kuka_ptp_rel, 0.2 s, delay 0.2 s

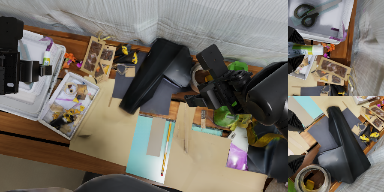R joints -40 -34 60 -100 -51 71 8, 377 -62 164, 5 39 -92, 80 -56 -19, 46. L joints 26 50 14 -115 92 58 38, 311 380 187, 34 -6 -94, 16 -98 13, 18. Camera 159 27 1021, 19 6 -98, 30 -95 0

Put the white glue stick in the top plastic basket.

R: PTP_REL {A1 -3.98, A2 2.24, A3 7.89, A4 5.09, A5 6.20, A6 -5.74, A7 4.68}
R: GRIP(45.8)
L: PTP_REL {A1 -6.67, A2 -1.01, A3 -4.55, A4 8.54, A5 -1.26, A6 -1.70, A7 2.11}
L: GRIP(3.8)
